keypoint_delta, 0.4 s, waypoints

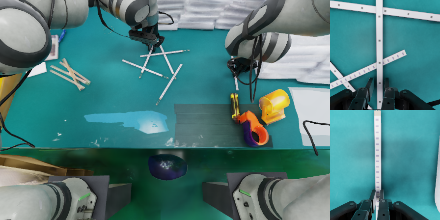R 345 690 465, 0 100 0, 100 0 -1, 10. L -67 690 621, 0 100 0, -95 0 30, 23. Camera 704, 0 93 37, 100 0 0

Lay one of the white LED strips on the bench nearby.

R500501501511500499490500500 L499500501496501502504501499
